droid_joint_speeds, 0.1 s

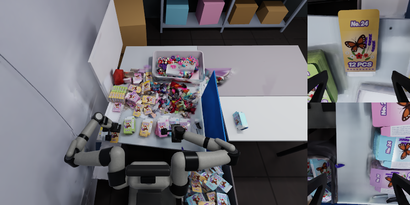R joints -53 74 -74 -143 -8 59 -58, 303 -179 138, 0 -1 -100, 100 0 0, 89. L joints -22 71 -25 -110 -60 -72 -51, 361 304 84, 0 0 -100, 7 100 0, 89. Camera -86 -30 1300, 50 1 -86, 1 -100 -1

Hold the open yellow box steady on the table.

[0.00, 0.00, 0.00, 0.00, 0.00, 0.00, 0.00, 0.01, 0.09, -0.04, 0.03, 0.00, -0.19, 0.01, 0.13, 0.12]
